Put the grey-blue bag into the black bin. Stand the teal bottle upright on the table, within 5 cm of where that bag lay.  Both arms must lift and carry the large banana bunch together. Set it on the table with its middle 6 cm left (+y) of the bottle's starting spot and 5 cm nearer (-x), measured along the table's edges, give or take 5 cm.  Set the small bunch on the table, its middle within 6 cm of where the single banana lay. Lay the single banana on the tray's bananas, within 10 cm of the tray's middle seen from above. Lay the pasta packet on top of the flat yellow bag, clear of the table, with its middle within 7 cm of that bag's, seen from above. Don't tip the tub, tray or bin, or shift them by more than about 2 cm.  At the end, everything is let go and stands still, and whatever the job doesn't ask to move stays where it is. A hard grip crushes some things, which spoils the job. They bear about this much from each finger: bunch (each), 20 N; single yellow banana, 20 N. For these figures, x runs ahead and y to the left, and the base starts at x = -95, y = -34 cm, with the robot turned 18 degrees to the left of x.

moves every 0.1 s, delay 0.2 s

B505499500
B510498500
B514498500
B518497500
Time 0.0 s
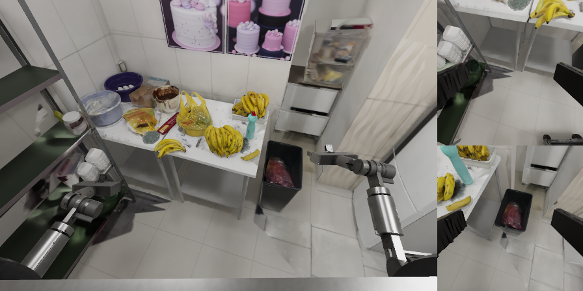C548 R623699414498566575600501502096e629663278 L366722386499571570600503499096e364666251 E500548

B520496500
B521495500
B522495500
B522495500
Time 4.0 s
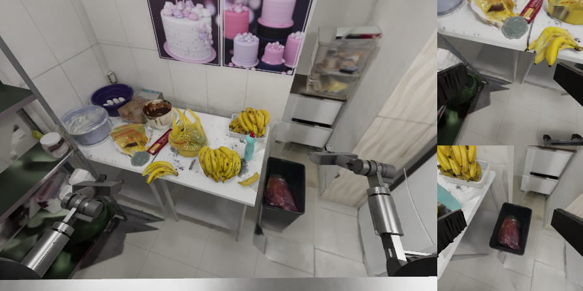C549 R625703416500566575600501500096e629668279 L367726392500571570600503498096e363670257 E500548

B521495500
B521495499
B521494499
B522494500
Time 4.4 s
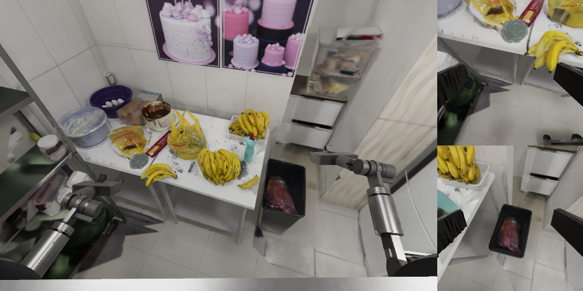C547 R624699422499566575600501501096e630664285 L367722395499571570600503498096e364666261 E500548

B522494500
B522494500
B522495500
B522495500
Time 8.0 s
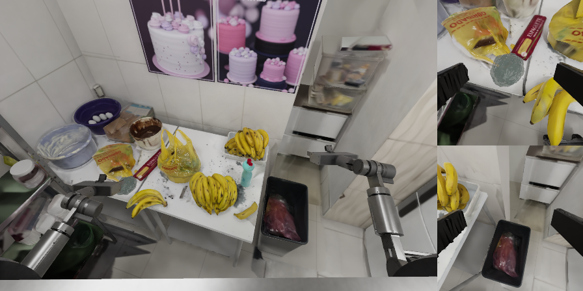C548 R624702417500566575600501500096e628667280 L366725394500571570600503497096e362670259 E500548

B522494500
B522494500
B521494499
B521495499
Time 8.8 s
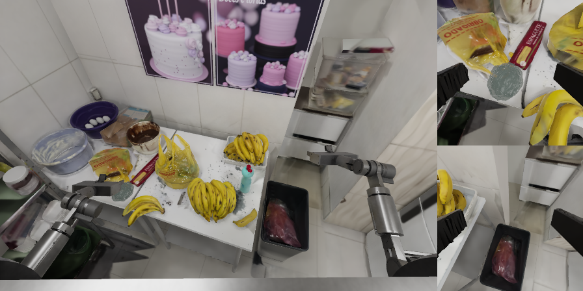C549 R624706417498566575600501502096e631671281 L367729389499571570600503499096e365673254 E500548

B522494500
B522494499
B521494499
B521495499
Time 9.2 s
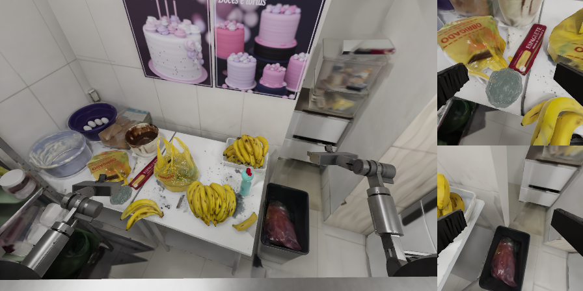C549 R624705415500566575600501499096e627670279 L366728394501571570600503496096e361672259 E500548

B521495500
B521495500
B522494499
B522494499
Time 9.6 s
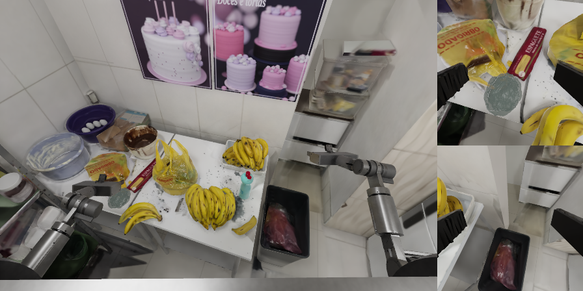C548 R627705421498566575600501502096e634670284 L370728393499571570600503499096e368673258 E500548

B522494500
B522494499
B522495499
B517495499
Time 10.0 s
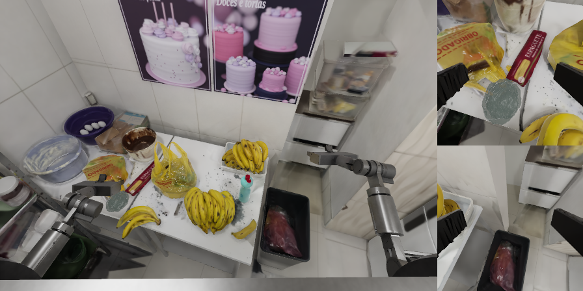C548 R624705423498566575600501502096e630670286 L366728395499571570600503499096e364673260 E500548

B512496499
B507497500
hold
hold
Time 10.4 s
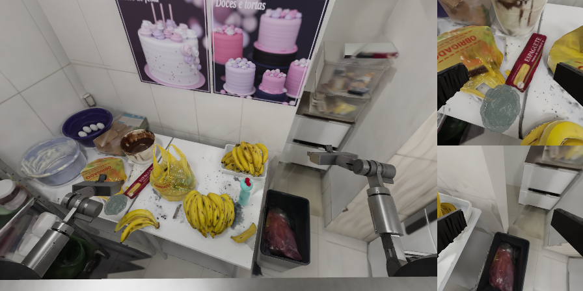C549 R626699415499566575600501501096e632664278 L369722389499571570600503498096e366666254 E500548

hold
hold
R500500500500500500460
R500500500500500500460
R500500500500500500480
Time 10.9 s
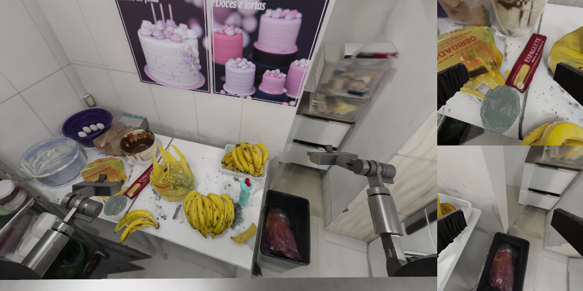C548 R621701416499566575600501500072e626666279 L363724390500571570600503498096e360668255 E500548

R500500500500500500492
hold
hold
hold
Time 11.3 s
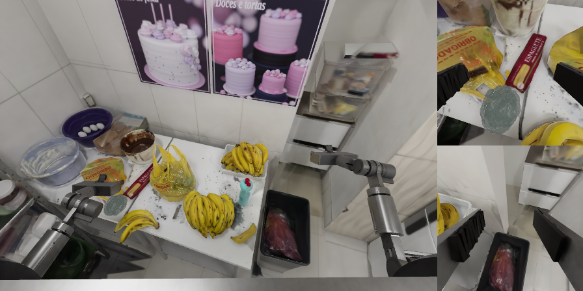C548 R621701416499566575600501500054e626666279 L363724390500571570600503498096e360668255 E500548

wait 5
R499501500e500500500
R497506499498498499500e499500501
R494512497497496497500e497500502
R491517496496494496500e496500503
R488523494494491496500e495499504
R485527492493489495500e493499506
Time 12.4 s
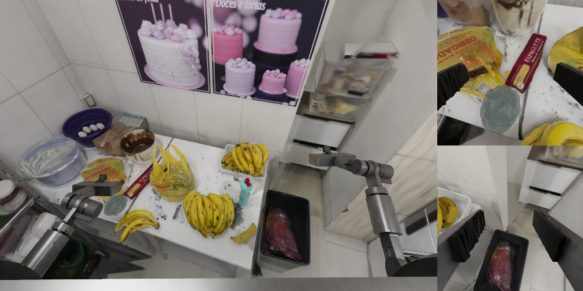C548 R619706414498570572600497506053e625665280 L363724390500571570600503498096e360668255 E500548

R481531490492487494500e492499506
R478534488491485494500e492498507
R475535486491484495500e491498508
R471536483491482495500e490498508
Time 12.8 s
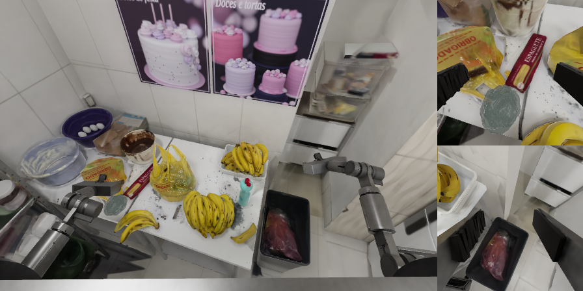C548 R611719410491578561596490527053e622665282 L363724390500571570600503498096e360668255 E500548

R468536480491479495500e490498508
R466536477491478496500e489497509
R464535474491477497500e488497509
R461532472492475498500e488497509
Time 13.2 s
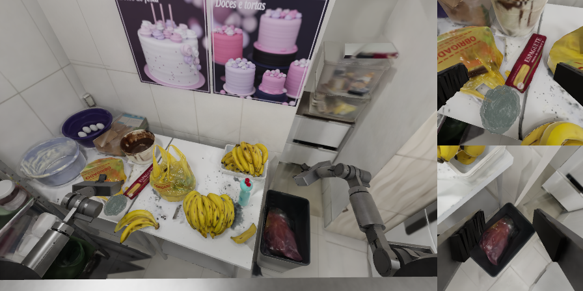C548 R598735401480587545582489557053e617664286 L363724390500571570600503498096e360668255 E500548

R460529470493474499500e488497509
R459527467494474500500e488496509
R458524466494474502500e488496509
R458521464495473503500e489495510
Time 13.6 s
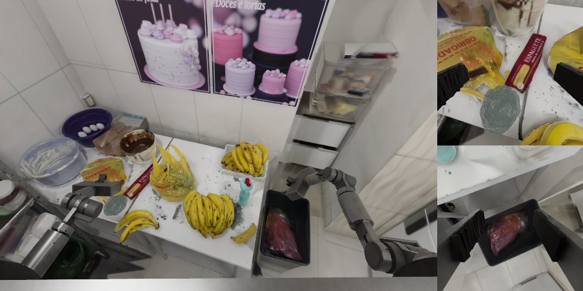C548 R581749387468592525553495585053e612663290 L363724390500571570600503498096e360668255 E500548

R459517464496473504500e489496509
R460514463497474505500e489495509
R461510464498475507500e489495508
R463507464498477507500e489495508
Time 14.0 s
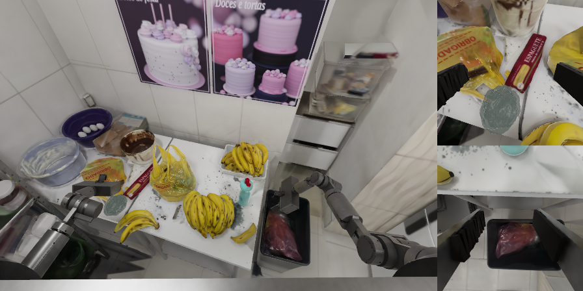C548 R563757371457590503514503599053e608661294 L363724390500571570600503498096e360668255 E500548

R466504466498478507500e490495508
R469502467499479508500e491495508
R472499470500482508500e492496505
R475499472500484508500e493496505
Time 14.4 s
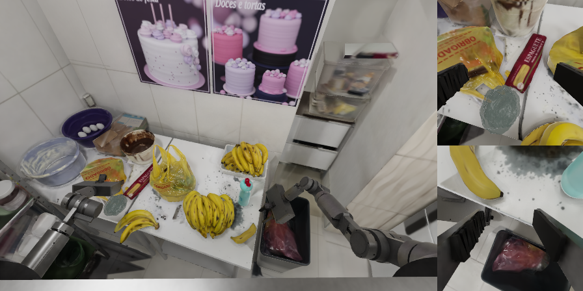C548 R548759356449585485479505598053e603659297 L363724390500571570600503498096e360668255 E500548

R479498475500486507500e493496506
R483497480500488506500e494496505
R486498484500490505500e496496506
R490498489500494504500e497498504
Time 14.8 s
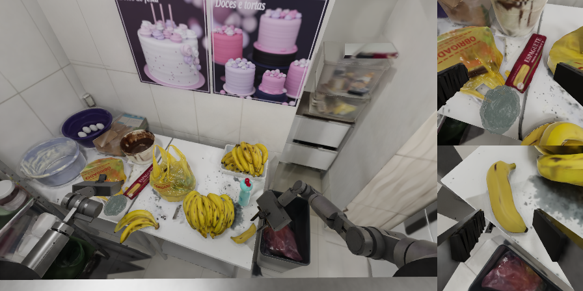C548 R539758345445579473457501590053e601658298 L363724390500571570600503498096e360668255 E500548

R495499494500497502500e498499501
R498500497e499499501
hold
hold
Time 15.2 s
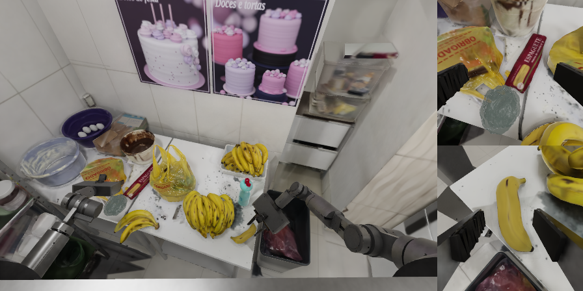C548 R536758342444577470452500588053e600657300 L363724390500571570600503498096e360668255 E500548

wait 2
R497505499500499500500
R495510497500498500500
R494511497500497500500
R495509498
R494508498
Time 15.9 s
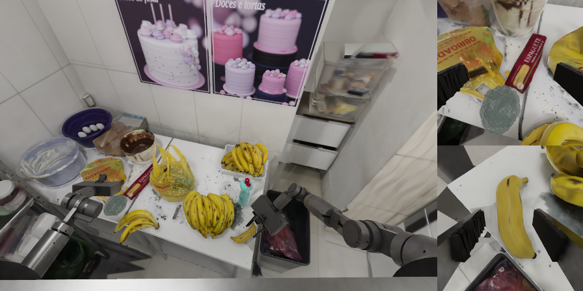C548 R534761340445577468450500586053e599654304 L364724390500571570600503498096e360668255 E500548

R493510496
R493509497
R493509497e498492520
R495508497
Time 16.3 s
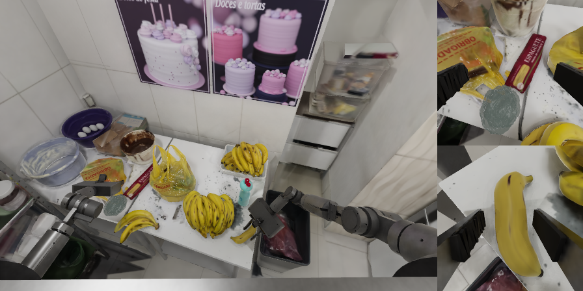C548 R531766338445577468450500586053e599650311 L364724390500571570600503498096e360668255 E500548

R495507497
R497505498
R499504499500499500495e498504501
R499502500500500500495
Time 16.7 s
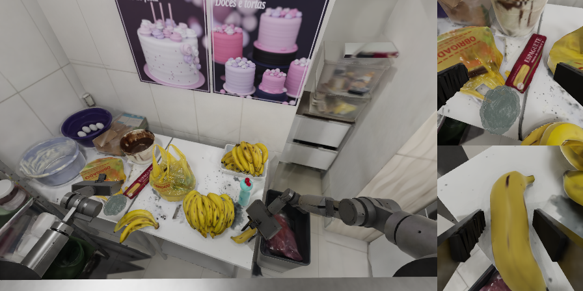C548 R532768337445577468450500586053e600648315 L366724390500571570600503498096e362669256 E500548

R500500500500500500494
R500500500500500500494
R500501500500500500494
R500501500500500500494
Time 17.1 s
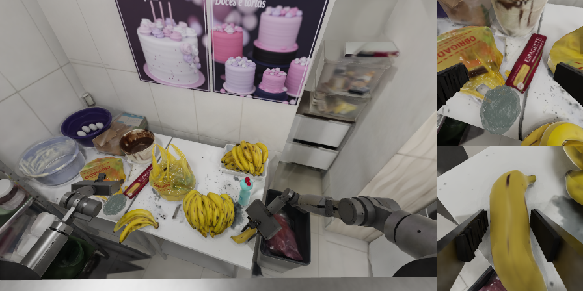C548 R532767337445577468449500586046e600648315 L366723390500571570600503498096e362669256 E500548

R500501500500500500494
R500500500500500500494
R500500500500500500494
R500501501500500500494
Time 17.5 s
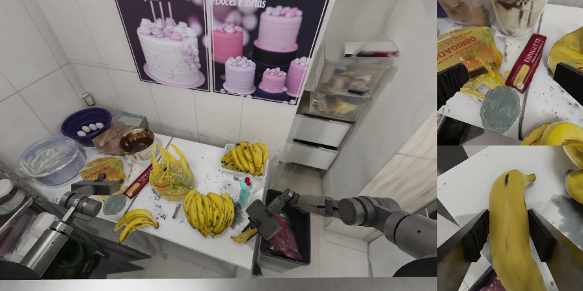C548 R532767337445577468449500586038e600648315 L366723390500571570600503498096e362669256 E500548

R500501500500500500494
R500501500500500500494
R500500500500500500494
R500500500500500500495
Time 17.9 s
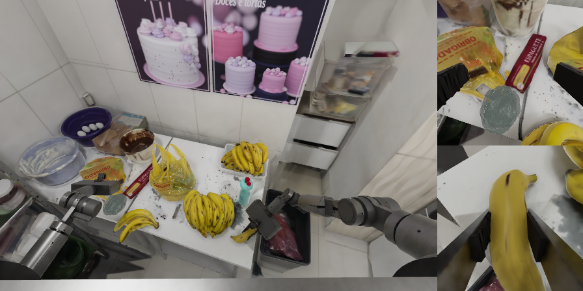C548 R532767337445577468449500586033e600648315 L366722390500571570600503498096e362669256 E500548

R500500500500500500495
R500499500500500500507
R500497500
R500491500
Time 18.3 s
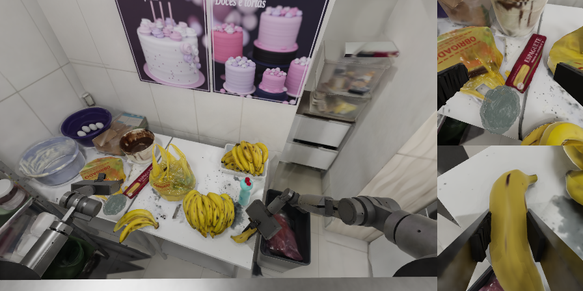C548 R532767337445577467449500586032e600647315 L366722390500571570600503498096e362668256 E500548

R500486500
R500485500e531467549 Le499506500
R500485500e536466557 Le498512500
R492480505500500503500e523482532 L500506501e499510500
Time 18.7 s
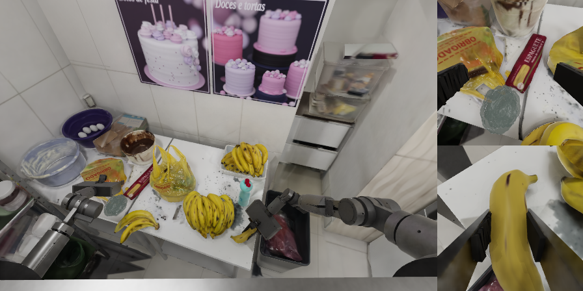C548 R532767336447578467449501586032e600644319 L363723390499571570600503498096e360669255 E500548

R497486503 L500503500
R499486501
R499485502
R498485502
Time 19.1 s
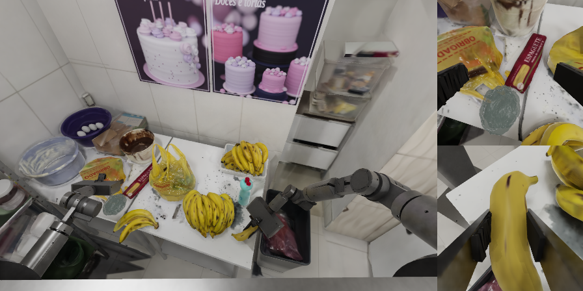C548 R532758337445577467449500586032e611633332 L366723390500571570600503498096e362669256 E500548

R498489501
R498495501
R498498501
R498498501
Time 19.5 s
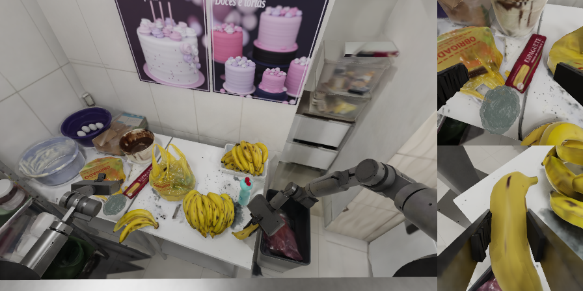C548 R532754337445577467449500586032e613629336 L366722390500571570600503498096e362669256 E500548

R499499501
hold
hold
hold
hold
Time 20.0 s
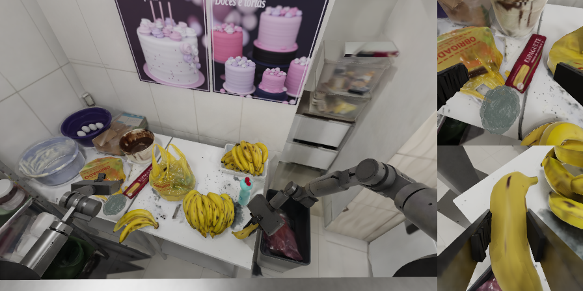C548 R532754337445577468449500586032e613629336 L366722390500571570600503498096e362669256 E500548

hold
R498499501500501500500e501500500
R495497504500504501500e505499501
R491494508501508501500e509497503
R488490513501512501500e514495504
R486485517501515502500e517494505
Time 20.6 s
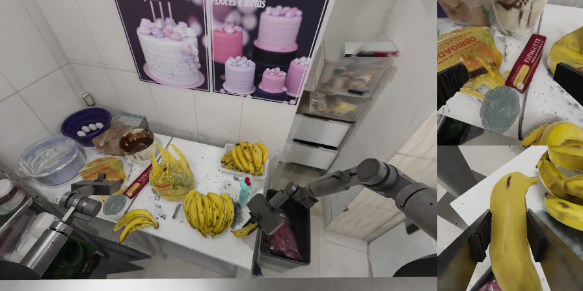C548 R530752339442577472455499589032e616628336 L366722390500571570600503498096e362669256 E500548

R486480519501518502500e521493505
R487475522500519501500e523492505
R489470524500520501500e524492504
R491465524500520501500e526491503
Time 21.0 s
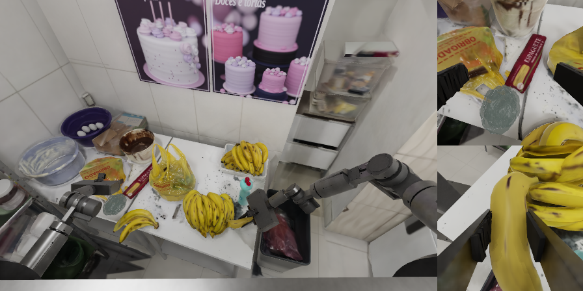C548 R524744348436576489480497598032e624625338 L366722390500571570600503498096e362669256 E500548

R495461523499519501500e527491503
R499458522499519501500e527490502
R503457520499518500500e526490501
R506457517499515499500e524491500
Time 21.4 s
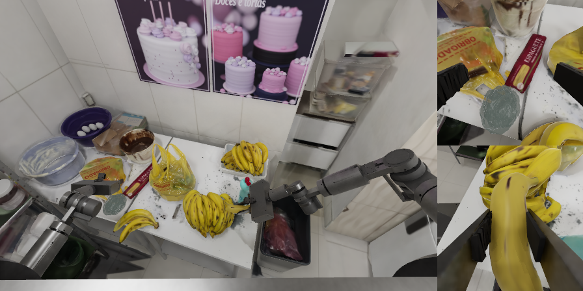C548 R521730357435575506507498600032e633622339 L366722390500571570600503498096e362669256 E500548

R508459513498513499500e522492499
R509464510499511500500e519493499
R508470507500508500500e516494499
R507478505499506500500e511496499
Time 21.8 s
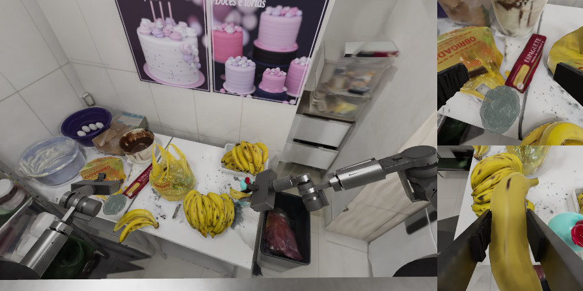C548 R525710364439577520531499595032e644618339 L366722390500571570600503498096e362669256 E500548

R504487503499504500500e507498499
R502495501e502500499
hold
hold
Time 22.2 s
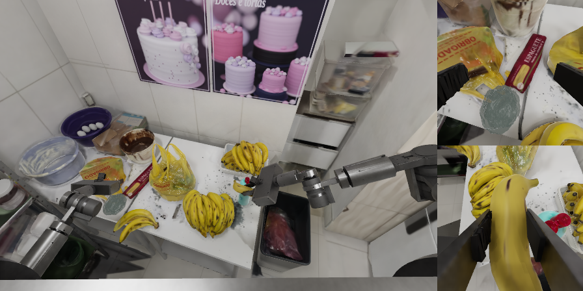C548 R527704365441577523537500593032e647616339 L366722390500571570600503498096e362669256 E500548

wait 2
R499500505501500500500e498501500
R496499519503503500500e494502501
R492496537504506500500e487504502
R489492552505508500500e482506502
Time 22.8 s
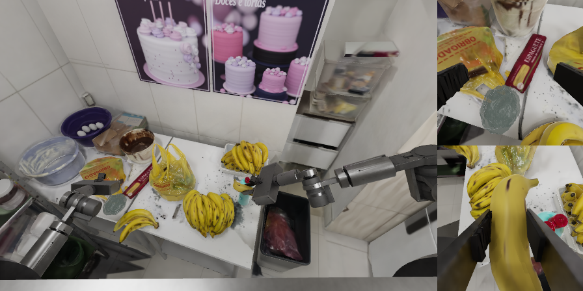C548 R526704369441576526539498592032e646617339 L366722390500571570600503498096e362669256 E500548

R488489564506511501500e477507502
R490486571506514502500e473507502
R494484575506516502500e470508501
R498484575505518502500e467509499
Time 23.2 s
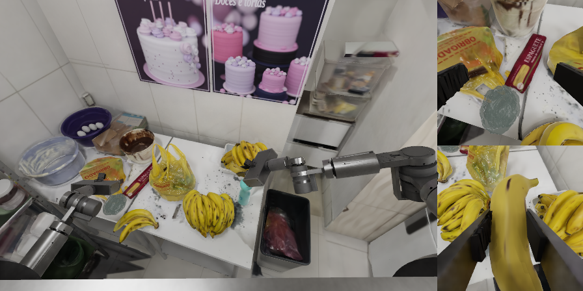C548 R522699396446573542554492584032e637619340 L366722390500571570600503498096e362669256 E500548

R504486572502519502500e465510498
R510491564500519503500e465509496
R516497555499520503500e466509495
R520504543497520502500e466509494
